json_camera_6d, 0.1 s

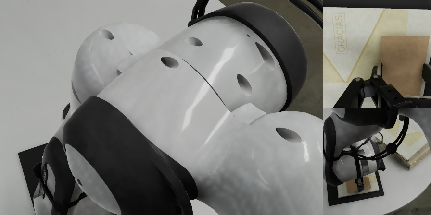R -106 202 1075, 3 58 82, 38 75 -54, 62. Camera 1032, 0 -55 -84
{"arm": {"position": [-0.106, 0.202, 1.075], "rotation": [0.923, -0.329, 0.199, 0.384, 0.749, -0.541], "gripper": 0.062}}

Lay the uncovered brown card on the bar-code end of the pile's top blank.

{"arm": {"position": [-0.111, 0.197, 1.074], "rotation": [0.930, -0.308, 0.200, 0.367, 0.767, -0.526], "gripper": 0.048}}
